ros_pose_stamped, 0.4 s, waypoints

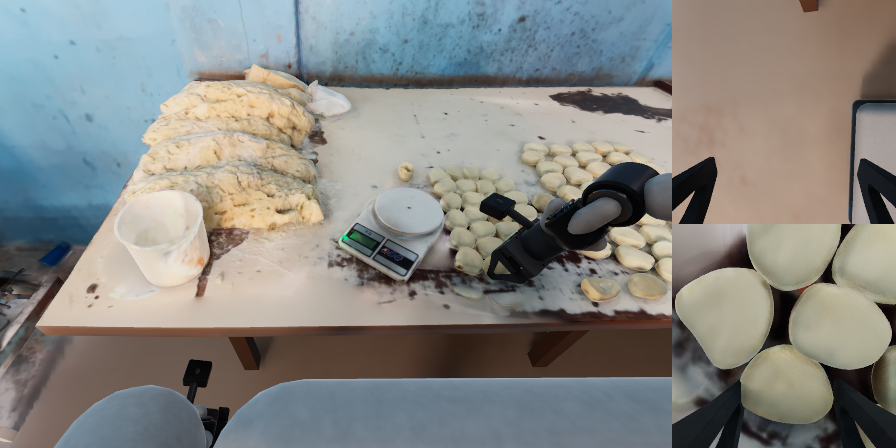R 434 -254 17, 24 19 -95, 62 -79 0, 55. L 238 339 -227, 32 22 -92, -2 -97 -24, 89. Base. Camera 62 60 515, 70 -1 -72, -1 -100 0
right_pose: {position: {x: 0.4336, y: -0.2540, z: 0.0169}, orientation: {x: -0.934, y: -0.322, z: -0.148, w: 0.051}}
right_gripper: {position: 0.0553}
left_pose: {position: {x: 0.2379, y: 0.3392, z: -0.2271}, orientation: {x: -0.979, y: 0.027, z: -0.162, w: 0.117}}
left_gripper: {position: 0.0894}
base: {forward: 0.0000, left: 0.0000, turn_left: 0.000}

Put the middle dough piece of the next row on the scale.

right_pose: {position: {x: 0.4342, y: -0.2529, z: 0.0158}, orientation: {x: -0.933, y: -0.325, z: -0.146, w: 0.054}}
right_gripper: {position: 0.0481}
left_pose: {position: {x: 0.2383, y: 0.3395, z: -0.2273}, orientation: {x: -0.980, y: 0.027, z: -0.159, w: 0.119}}
